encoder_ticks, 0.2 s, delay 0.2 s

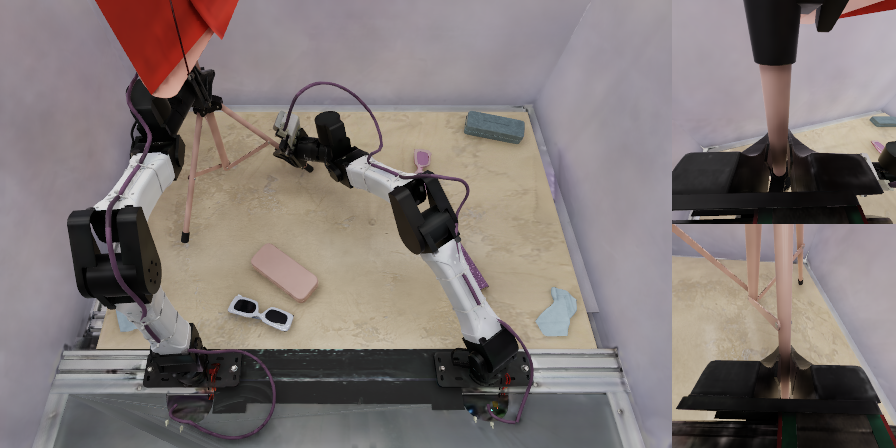R joints 34 149 118 15 -34 -23, 525 154 88, 34 91 -25, 93 -29 22, 11. L joints 3 99 73 31 19 -3, 549 281 322, 96 -27 8, -27 -96 3, 17. Camera -165 8 944, 49 0 -87, 0 -100 0
2434,3745,3390,2218,1661,1783,11,2086,3170,2883,2396,2268,2009,17

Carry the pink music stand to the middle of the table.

2432,3708,3400,2203,1660,1767,0,2087,3146,2899,2405,2270,1996,0
